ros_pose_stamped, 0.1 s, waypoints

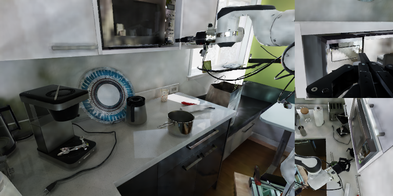R 586 -446 556, 100 1 -9, -1 100 1, 0. Camera 323 539 561, 40 -84 -36, -90 -43 0
pose: {position: {x: 0.5861, y: -0.4457, z: 0.5557}, orientation: {x: -0.003, y: 0.737, z: 0.007, w: 0.675}}
gripper: {position: 0.0001}

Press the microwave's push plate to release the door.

pose: {position: {x: 0.5853, y: -0.4440, z: 0.5578}, orientation: {x: -0.005, y: 0.740, z: 0.006, w: 0.673}}
gripper: {position: 0.0006}
